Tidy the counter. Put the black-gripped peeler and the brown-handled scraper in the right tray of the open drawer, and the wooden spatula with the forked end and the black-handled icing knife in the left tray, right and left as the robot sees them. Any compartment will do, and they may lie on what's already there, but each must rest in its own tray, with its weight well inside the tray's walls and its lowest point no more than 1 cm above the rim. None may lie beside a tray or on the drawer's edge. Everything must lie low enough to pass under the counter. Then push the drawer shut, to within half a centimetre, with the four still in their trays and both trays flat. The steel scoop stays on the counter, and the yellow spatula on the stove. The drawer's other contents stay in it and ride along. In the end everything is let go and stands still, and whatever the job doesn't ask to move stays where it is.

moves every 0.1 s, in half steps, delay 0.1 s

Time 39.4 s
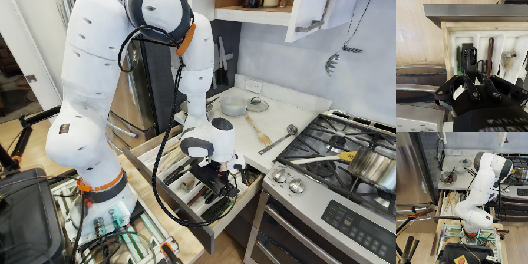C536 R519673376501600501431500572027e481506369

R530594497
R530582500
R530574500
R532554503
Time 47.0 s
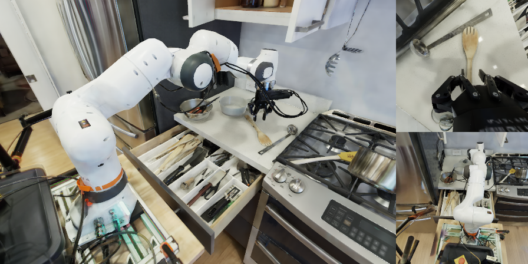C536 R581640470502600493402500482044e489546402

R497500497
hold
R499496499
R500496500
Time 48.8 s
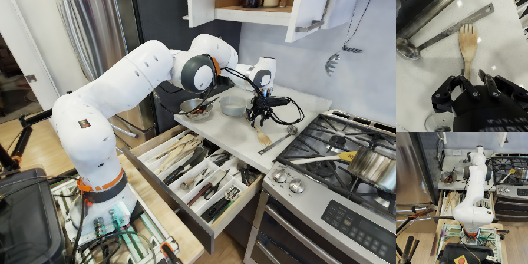C536 R579649468500600492402498482044e489548402

R514532512
R515526513
R515522513
R515518513
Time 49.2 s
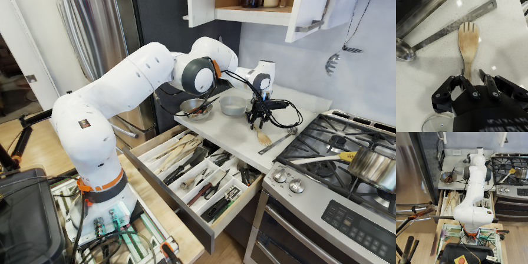C536 R578653468499600492402498482044e490549402

R515516513
R515514513
R515514513
R515514513
R515512513
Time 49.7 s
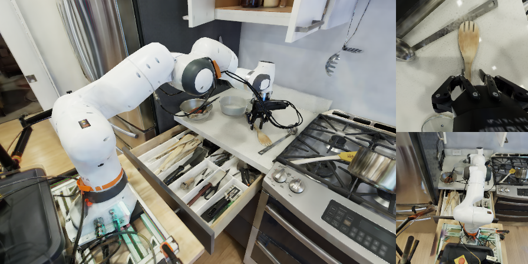C536 R579653468500600492402498482044e490550402

R514508512
R511502509
R505500506
R503496503
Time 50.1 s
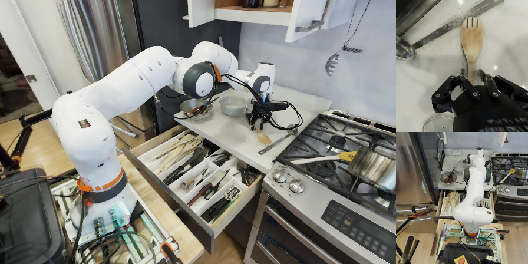C536 R580655470501600493402500482044e490553403

hold
R496498498
R494498497
R494500497
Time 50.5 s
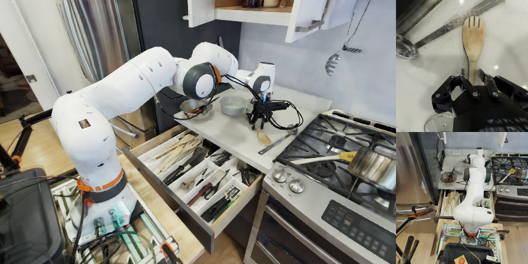C536 R581655471502600494402501482044e490554403

R494500497
R496500496
R496500496
R496500496
R496500496
R496500496499500501460
R496500496499500501460
R497500497499500501460
R497498497500500500467
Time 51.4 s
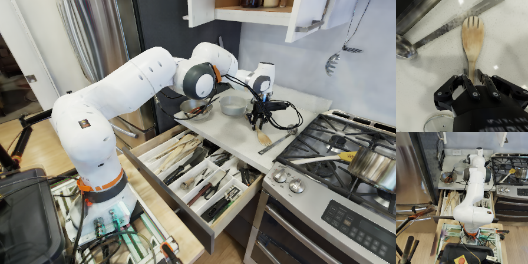C536 R580655470501600493402500482023e490554403

R499498499500500500477
R499498499500500500479
R499498499500500500479
R499498499500500500479
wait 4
R500464489
R501430477
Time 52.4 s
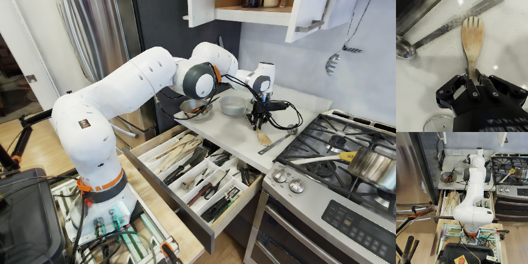C536 R580655470501600493402500482021e490551402

R473402459503512500490
R442388442504522502490
R391416432507534502490
R395448442506528503490
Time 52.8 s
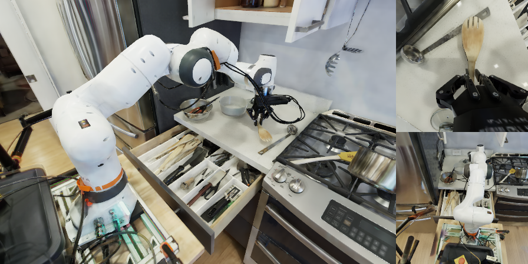C536 R579639467503600495400503491021e486537400

R346496424504534507490
R310542411502540509490
R298542417507546505490
R280534409507550505490
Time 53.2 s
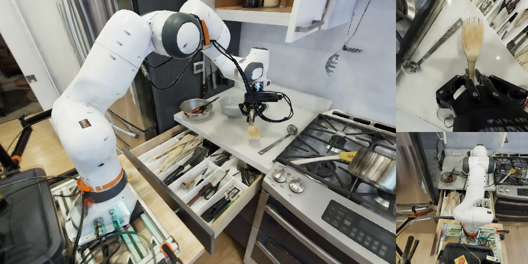C536 R561637461502600499401502510021e477517394

R271530398506552503490
R268528393506554503490
R274524396506554500490
R287512408509554498490
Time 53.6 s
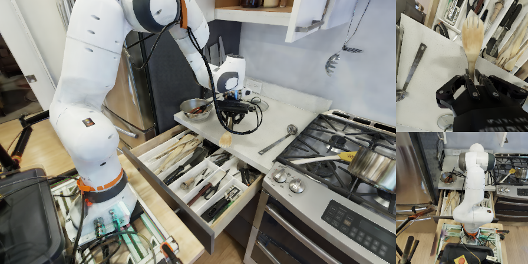C536 R534642451500600501406500534021e465503389

R309494428510552493490
R321484442513552491490
R331480449512552489490
R352506460512546489490
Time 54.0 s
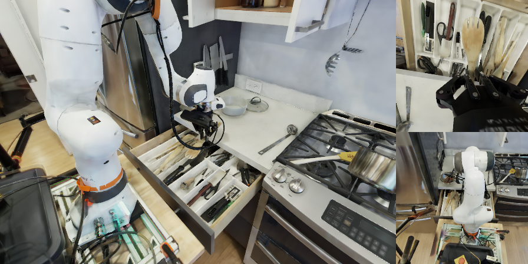C536 R500646436502600502421500562021e451493382

R374530469512540489490
R423562487510526491490
R464586503509514492490
R499598520506506495490
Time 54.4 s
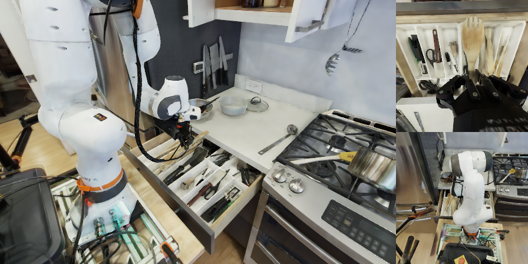C536 R482652428506600505433500574021e446491382

R514606533504502496490
R518606540
R521604546
R523596549
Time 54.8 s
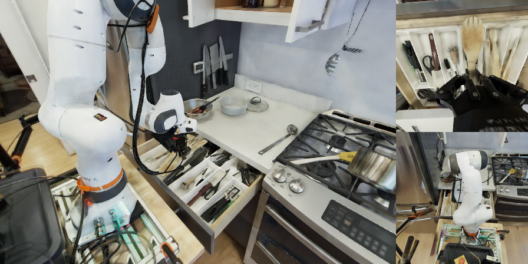C536 R480666424507600504435502576021e453500394

R521590549506498500490
R521578549507498499490
R518570549507498499490
R516552547507498499490
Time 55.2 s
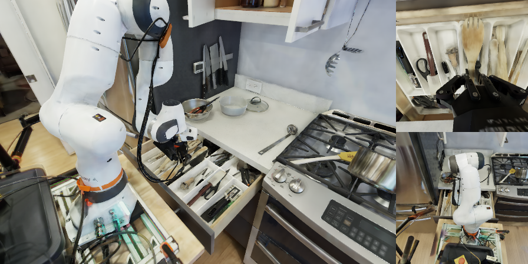C536 R480676424508600504435502576021e459508402

R515536549507498499490
R516524550507498499490
R515516549507498499490
R515514549507498499490
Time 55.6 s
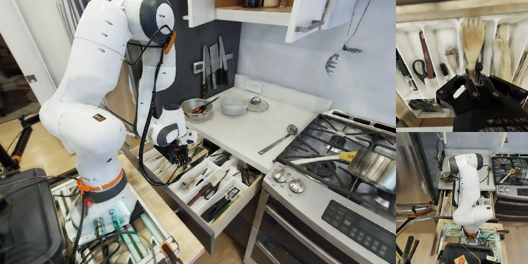C536 R480679424508600504435502576021e460512405

R515514549507498499490
R515514543506498500490
R513512532
R509508516
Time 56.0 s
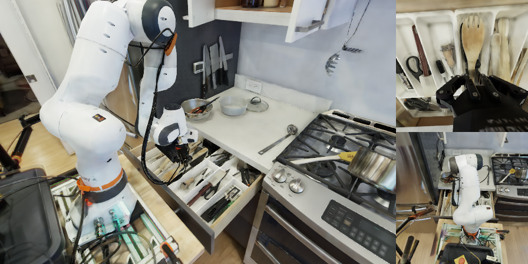C536 R481680430508599506434500576021e461514406

R504502504
hold
R497494497
R497494497
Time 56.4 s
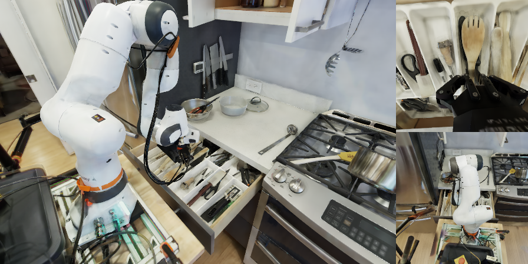C536 R482681431508599507435500576021e462515406

R497494497
R499494496
R499494496
R499494496
R499494496
R499494496
R499494496500500500514
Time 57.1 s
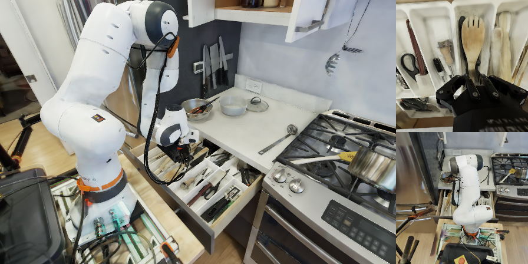C536 R482681431508599507434500575021e462515406

R500494497500500500512
R501494499500500500512
R501496499500500500506
hold
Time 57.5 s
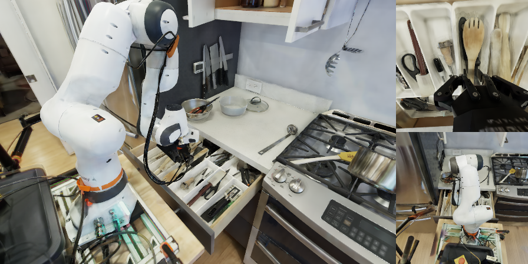C536 R482681430508599507434500575033e462515406

hold
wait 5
R499466496
R496432493
R500390462493500507494
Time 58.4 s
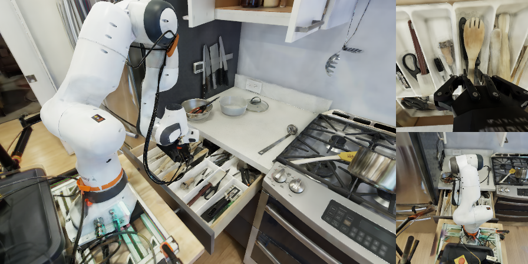C536 R482679430508599507434500575033e461511402

R504358431488498514494
R512358386484498518490
R516368352482498519494
R512408326482496519491
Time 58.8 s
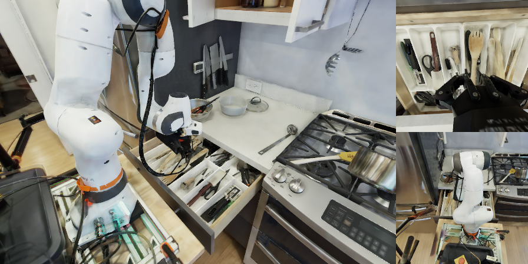C536 R484664421501600501434500575023e457499389

R506444318482496519495
R503472320484496521492
R506488323484496521495
R513492325484496518490
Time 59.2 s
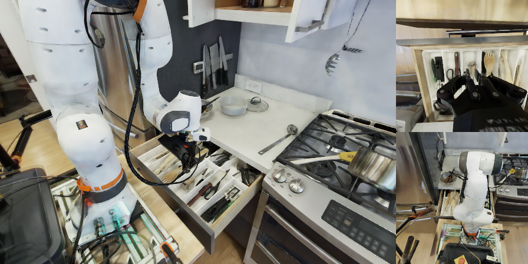C536 R486656389489599490432500573011e453489369

R519494325484496518495
R520494330484498518491
R521494334485498516495
R523494365487498512494
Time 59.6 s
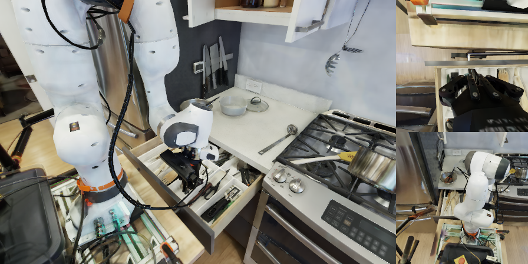C536 R487656365481596482431500572003e455488363

R526494392488498511500
R525496439493498507500
R524498470494498503500
R522500488
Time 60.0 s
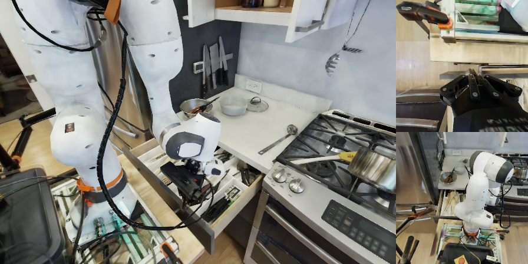C536 R487655349475594478430499572000e456488358

R521502494
R520502495
R520502495
R517502495
